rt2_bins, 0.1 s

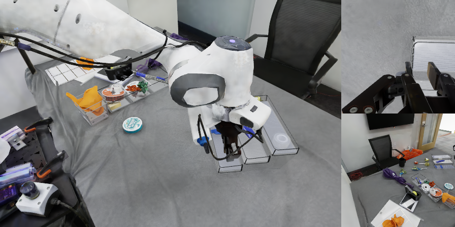R 607 -478 96, 6 -7 -100, 55 84 -3, 29. Camera 265 -723 632, 39 62 -68, 81 -58 -6

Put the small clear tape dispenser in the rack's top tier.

0 128 126 127 128 128 128 169
